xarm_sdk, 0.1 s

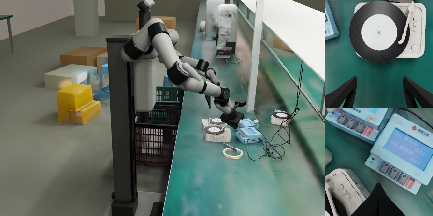R 501 -57 75, 31 43 -84, 80 -60 -1, 0. L 396 155 102, 6 -38 -92, -98 -18 0, 60. Base. Camera 373 -1906 840, -13 93 -34, 99 13 0
right.set_servo_cartesian([501.3, -57.3, 75.4, -179.4, -32.4, 53.0])
right.set_gripper_position(0)
left.set_servo_cartesian([396.0, 155.4, 102.2, 179.7, -22.6, -79.7])
left.set_gripper_position(563)
base.move(0.0, 0.0, 0.0)

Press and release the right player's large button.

right.set_servo_cartesian([483.8, -62.9, 77.0, -179.2, -32.4, 53.6])
left.set_servo_cartesian([396.2, 155.6, 102.3, 179.7, -22.5, -79.6])
left.set_gripper_position(559)
base.move(0.0, -0.1, 0.0)
